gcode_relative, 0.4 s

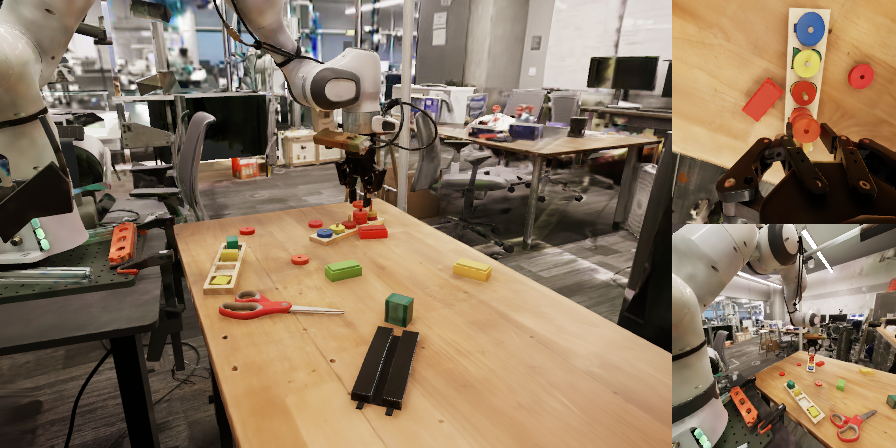R 659 79 69, 0 1 -100, -55 83 0, 36. Camera 329 -934 389, 24 91 -34, 97 -26 0

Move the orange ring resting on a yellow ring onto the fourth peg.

G91 G1 X-0.2 Y0.0 Z0.6 A0.0 B0.0 C0.0 S24.2
